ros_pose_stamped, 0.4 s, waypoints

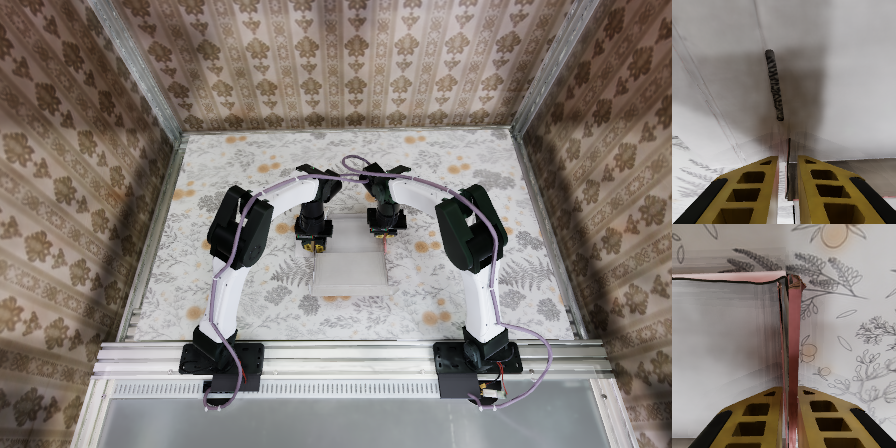R 334 -106 22, -1 0 -100, 0 -100 0, 5. L 292 88 21, -27 1 -96, -8 -100 1, 7. Camera -169 0 946, 50 3 -86, 0 -100 -3
right_pose: {position: {x: 0.3340, y: -0.1056, z: 0.0222}, orientation: {x: -1.000, y: 0.001, z: 0.005, w: 0.001}}
right_gripper: {position: 0.0053}
left_pose: {position: {x: 0.2917, y: 0.0879, z: 0.0210}, orientation: {x: -0.990, y: 0.041, z: 0.138, w: 0.002}}
left_gripper: {position: 0.0067}

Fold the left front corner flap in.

right_gripper: {position: 0.0005}
left_pose: {position: {x: 0.3007, y: 0.0869, z: 0.0554}, orientation: {x: -0.990, y: 0.044, z: 0.136, w: 0.002}}
left_gripper: {position: 0.0220}
